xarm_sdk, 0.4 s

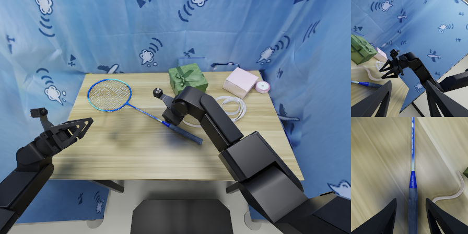R 552 47 106, 21 34 -92, 85 -52 0, 43. L 451 295 237, 44 -86 25, -66 -12 74, 52. Base. Camera 218 23 636, 53 1 -85, 0 -100 -1
right.set_servo_cartesian([551.8, 46.7, 105.6, -179.8, -23.6, 58.4])
right.set_gripper_position(366)
left.set_servo_cartesian([451.4, 295.2, 236.7, 71.2, -38.6, 39.0])
left.set_gripper_position(439)
base.move(0.0, 0.0, 0.0)

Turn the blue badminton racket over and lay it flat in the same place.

right.set_servo_cartesian([554.0, 50.1, 92.5, -179.4, -24.5, 58.3])
right.set_gripper_position(370)
left.set_servo_cartesian([451.3, 295.2, 236.7, 71.1, -38.5, 39.1])
left.set_gripper_position(441)
base.move(0.9, -0.1, 0.0)
